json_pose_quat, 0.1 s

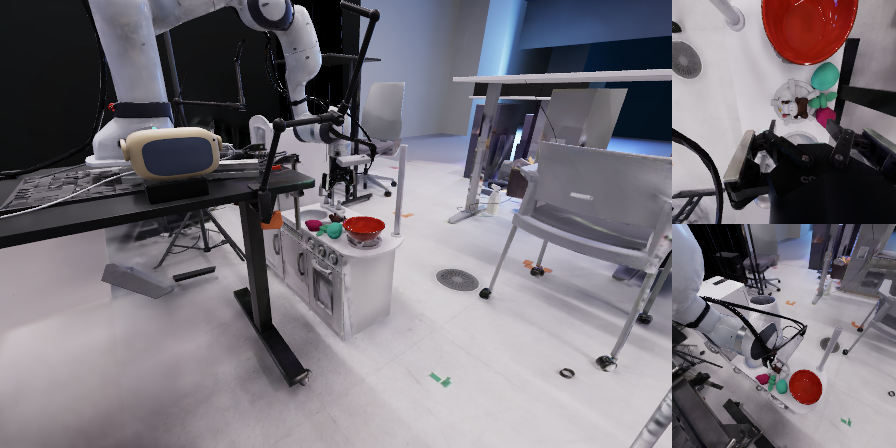R 610 19 135, 0 -1 -100, -100 -7 0, 87. Camera -37 -971 526, 49 77 -40, 84 -54 0
{"arm": {"position": [0.610, 0.019, 0.135], "rotation": [0.005, 0.730, -0.683, 0.003], "gripper": 0.087}}

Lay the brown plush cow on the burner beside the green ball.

{"done": true}
